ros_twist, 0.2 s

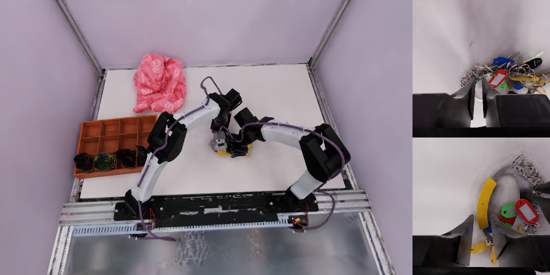R 227 -80 26, -6 58 -81, 99 10 0, 32. L 317 -35 30, 17 -11 -98, -31 -95 5, 11. Camera -177 47 947, 47 -2 -89, -5 -100 0

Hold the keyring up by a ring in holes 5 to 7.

right_twist: {linear: {x: 0.000, y: 0.000, z: 0.000}, angular: {x: 0.00, y: 0.00, z: 0.00}}
right_gripper: {position: 0.032}
left_twist: {linear: {x: -0.001, y: 0.004, z: -0.001}, angular: {x: 0.00, y: 0.00, z: 0.00}}
left_gripper: {position: 0.011}
